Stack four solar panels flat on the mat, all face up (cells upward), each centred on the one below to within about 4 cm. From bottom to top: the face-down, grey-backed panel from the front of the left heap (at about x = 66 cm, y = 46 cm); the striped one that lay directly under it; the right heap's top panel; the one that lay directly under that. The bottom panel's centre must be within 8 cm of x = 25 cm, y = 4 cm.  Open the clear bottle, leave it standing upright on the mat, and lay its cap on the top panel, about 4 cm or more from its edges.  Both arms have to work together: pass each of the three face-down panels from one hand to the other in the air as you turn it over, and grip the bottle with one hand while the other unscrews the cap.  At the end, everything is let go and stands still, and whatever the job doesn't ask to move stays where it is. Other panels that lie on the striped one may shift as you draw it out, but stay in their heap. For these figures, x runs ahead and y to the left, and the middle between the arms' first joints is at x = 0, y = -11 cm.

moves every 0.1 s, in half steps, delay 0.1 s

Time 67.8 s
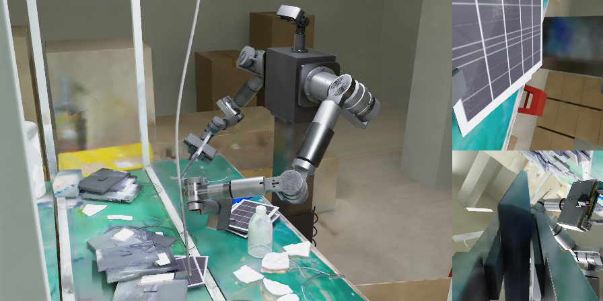C520 R465689728481506402582556487011e515684875 L509712660545542579521409537080e549657592

R555516524517482525490e510486527
R540514518513486517490e506490519
R523506512507492511490e504494512
R509502505e502498505
hold
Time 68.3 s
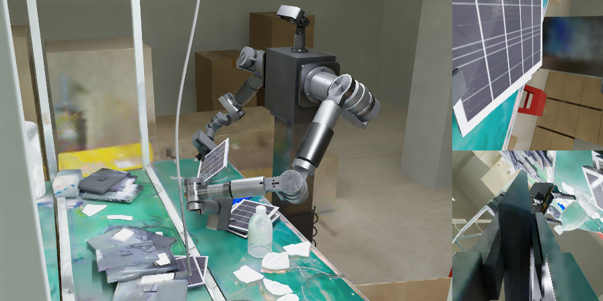C520 R478693733493516402568573507011e517681881 L509712660545542579521409537080e549657592

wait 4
L496496505500496494500e496502505
L483486519505484480500e495508513
L465472534513468464500e495514521
L451460542518458449500e494522530
L442454543521458440500e495526537
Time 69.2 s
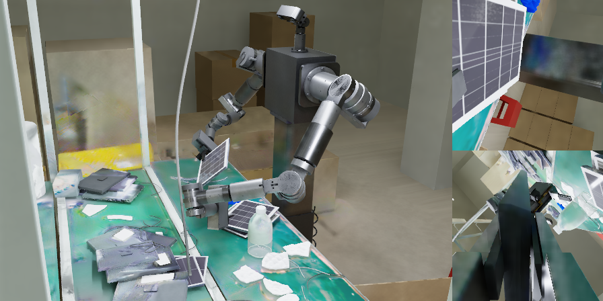C520 R478693733494516402568573508011e518681881 L504707664538529588495406533080e549658595

L435448540528458433500e494526540
L435450532532462435500e497524537
L443458522531470443500e498522535
L457472512525480454500e498518529
L474484508516488472500e498510518
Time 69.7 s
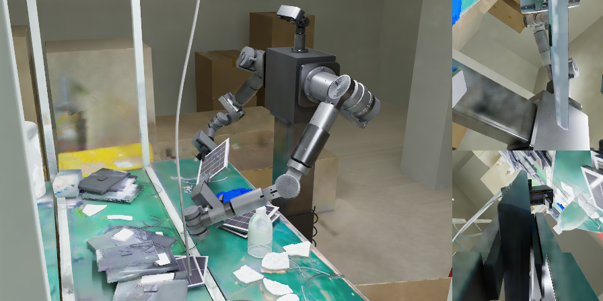C520 R478693733494516402568573508011e518681881 L488695672511490599437422500080e548664603

L490494505507496492500e499504508
hold
hold
hold
hold
